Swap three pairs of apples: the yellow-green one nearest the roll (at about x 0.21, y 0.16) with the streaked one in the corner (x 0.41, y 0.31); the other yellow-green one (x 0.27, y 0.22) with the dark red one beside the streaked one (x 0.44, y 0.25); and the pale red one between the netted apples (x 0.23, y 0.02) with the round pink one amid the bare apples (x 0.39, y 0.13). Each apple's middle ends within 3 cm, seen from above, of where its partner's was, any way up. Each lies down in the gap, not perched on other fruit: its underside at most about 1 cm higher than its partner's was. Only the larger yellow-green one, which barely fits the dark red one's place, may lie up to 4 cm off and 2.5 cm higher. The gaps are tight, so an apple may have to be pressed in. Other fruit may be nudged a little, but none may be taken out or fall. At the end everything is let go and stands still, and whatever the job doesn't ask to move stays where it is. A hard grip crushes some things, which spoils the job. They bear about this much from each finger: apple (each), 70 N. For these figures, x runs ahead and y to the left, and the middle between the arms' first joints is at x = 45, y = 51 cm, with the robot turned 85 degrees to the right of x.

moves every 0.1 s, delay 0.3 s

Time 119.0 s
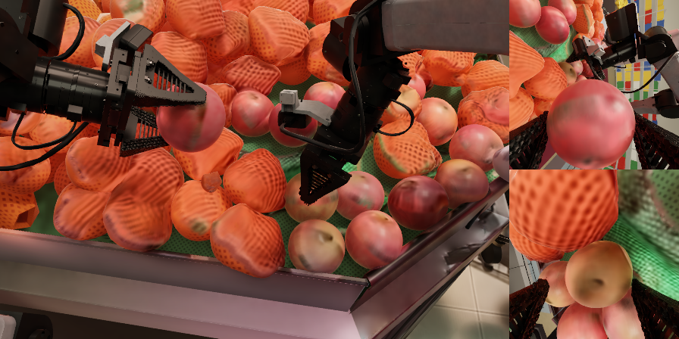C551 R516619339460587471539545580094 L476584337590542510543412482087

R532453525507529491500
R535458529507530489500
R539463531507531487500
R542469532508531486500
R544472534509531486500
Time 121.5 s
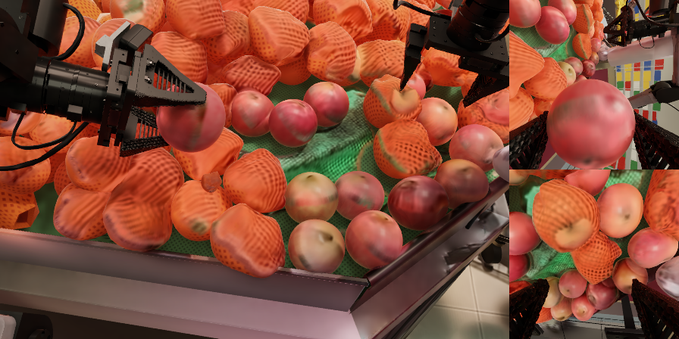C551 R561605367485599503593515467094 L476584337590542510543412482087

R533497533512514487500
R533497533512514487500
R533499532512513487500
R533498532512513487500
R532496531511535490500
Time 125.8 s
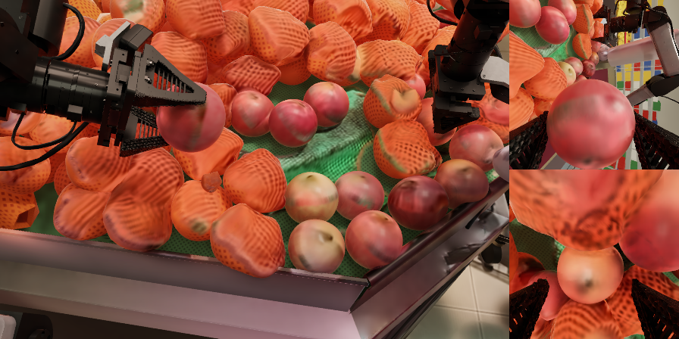C551 R572627380502599513482513403094 L476584337590542510543412482087

R498510498
R498508497
R498508497
R498508497
R498506497500499501493
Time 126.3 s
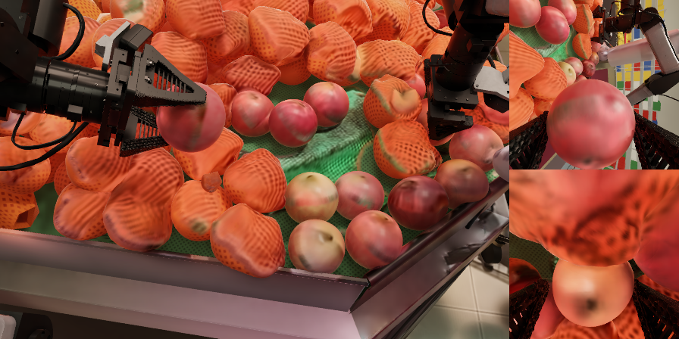C551 R572631381502599513482514403094 L476584337590542510543412482087

R498503498500499501493
R498501498500499501486
R498500499500499501486
R498500499500499501493
R498500499500499501493
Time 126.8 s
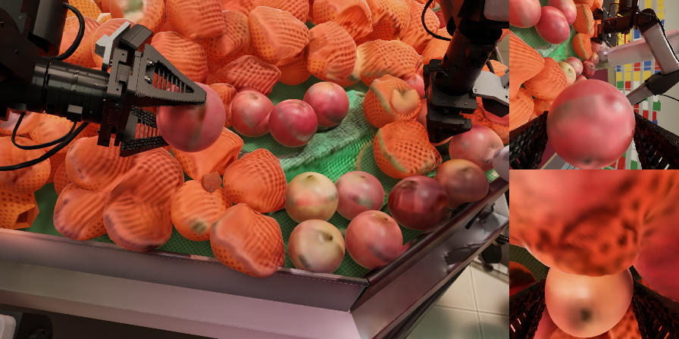C551 R572632380502599513482513403088 L476584337590542510543412482087

R499500499500499501493
hold
hold
hold
R500495495
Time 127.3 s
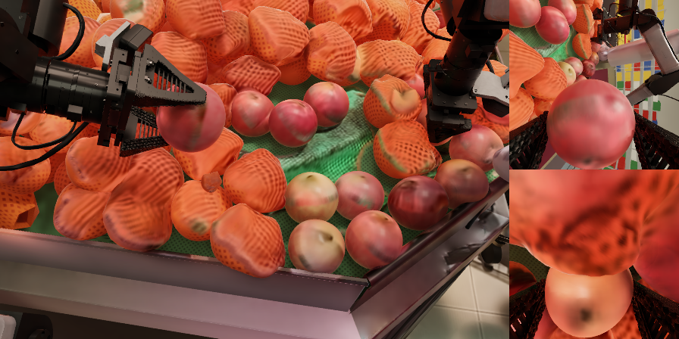C551 R572632380502599513482513402088 L476584337590542510543412482087

R500490491
R500484488
R501479485
R501474482
R502468480
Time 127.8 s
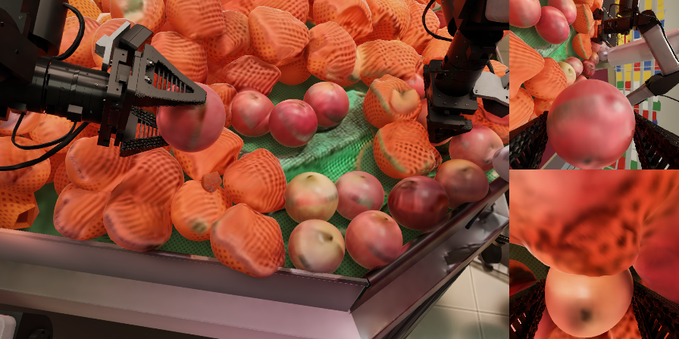C551 R572632380502599515483515403088 L476584337590542510543412482087

R502459481
R502450482
R502439483501497498490
R502430485503493497490
R502421489505488496490
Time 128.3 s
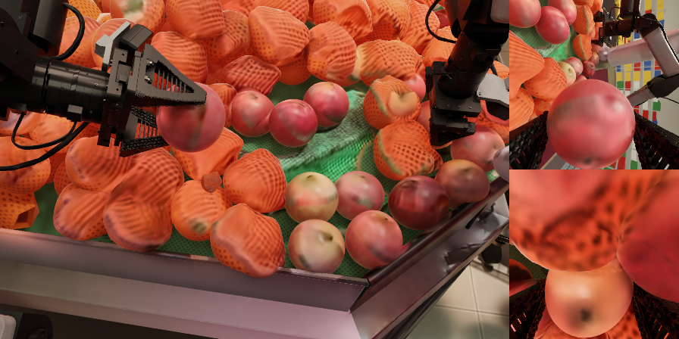C551 R572630377501599514483514402088 L476584337590542510543412482087

R502417492507485495490
R499418494509482495490
R497421496511481494490
R485432492507486496490
R474441489504491499490
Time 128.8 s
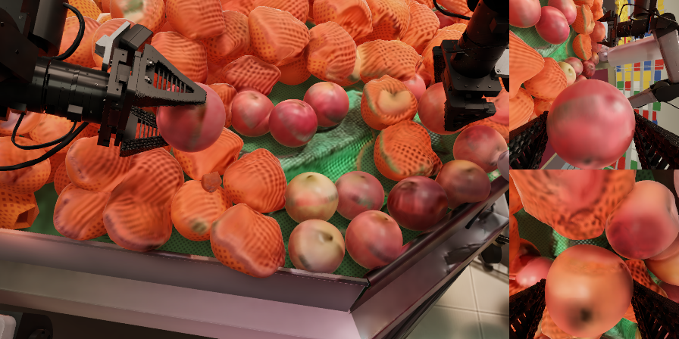C551 R572614374500599515497515401088 L476584337590542510543412482087

R463451485501495500490
R457458481499497501490
R457461480499500502490
R459462481499503503490
R460466482500504503490
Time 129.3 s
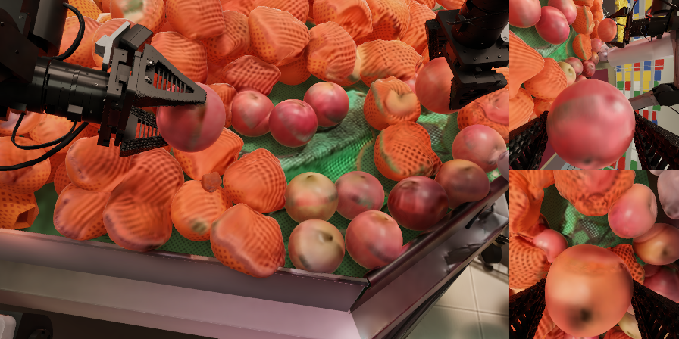C551 R562604371498599514513514402088 L476584337590542510543412482087

R459470483499505503490
R458477484498505503490
R458480486498505504490
R458487487497505504490
R458493488495505503490
